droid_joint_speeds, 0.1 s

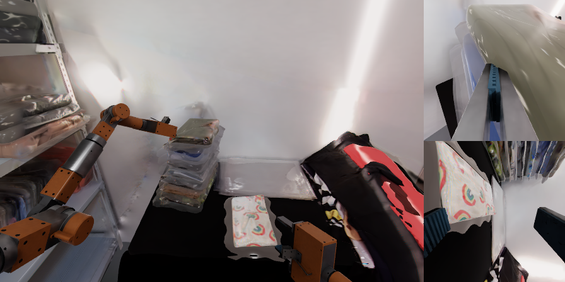R joints 97 -80 -92 -118 29 52 -96, 486 -215 102, 89 35 -28, 30 -3 95, 88. L joints -155 -94 106 -57 -39 63 16, 835 149 293, 64 -60 -48, -63 -77 12, 0. Torso joints 33. Base. Camera 49 -3 632, 90 0 -43, 0 -100 0

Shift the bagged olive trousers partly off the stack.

[0.00, 0.00, 0.00, 0.00, 0.00, 0.00, 0.00, 0.00, 0.04, -0.03, 0.01, -0.07, 0.02, -0.01, -0.03, 1.00, 0.000, 0.000, 0.000, 0.00]
